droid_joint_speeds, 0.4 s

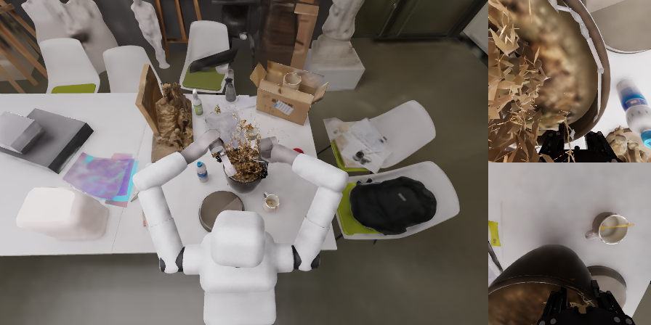R joints 128 20 -134 -85 -129 -30 -68, 441 -125 243, -1 2 -100, -99 -17 1, 36. L joints -117 19 122 -74 -18 -19 -63, 528 66 243, 19 -12 -97, -39 90 -19, 28. Camera -113 -5 1343, 49 -2 -87, -2 -100 1

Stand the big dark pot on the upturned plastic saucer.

[0.06, -0.01, 0.09, -0.23, 0.09, -0.18, 0.10, 1.00, -0.21, 0.27, 0.12, -0.49, 0.00, 0.17, 0.09, 1.00]
